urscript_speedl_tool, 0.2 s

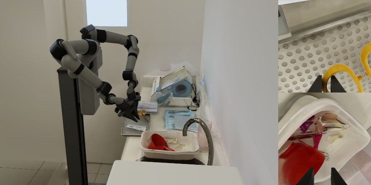R -12 674 1426, 65 76 5, 57 -53 62, 16. L -24 779 1772, 23 97 -10, 94 -24 -25, 8. Camera 829, 0 34 94, 100 0 0

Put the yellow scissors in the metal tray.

speedl(in_tool([0.000, 0.000, 0.000, 0.00, 0.00, 0.00]), a=5) # right
rq_move(210) # right
speedl(in_tool([-0.010, -0.028, 0.028, 0.13, -0.10, 0.12]), a=5) # left
rq_move(254) # left
